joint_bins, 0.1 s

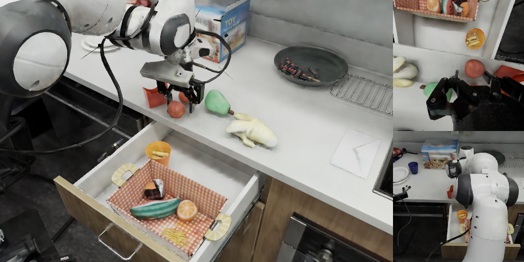R joints 9 37 14 -89 -11 125 0, 658 248 226, 1 1 -100, -46 89 0, 69. Camera 222 -388 811, 46 59 -66, 79 -61 0

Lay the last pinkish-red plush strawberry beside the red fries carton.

128 125 129 130 129 124 127 202
